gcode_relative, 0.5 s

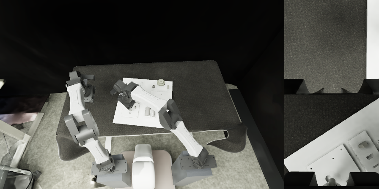R 344 128 61, 21 23 -95, 74 -68 -1, 13. L 359 365 138, 37 -5 -93, -14 -99 0, 33. Camera -164 48 996, 55 -1 -84, -5 -100 -3

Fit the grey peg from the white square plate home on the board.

T1 G91 G1 X-0.1 Y0.5 Z0.4 A0.0 B0.0 C0.0 S0.0
T2 G91 G1 X0.0 Y0.0 Z0.0 A0.0 B0.0 C0.0 S33.3
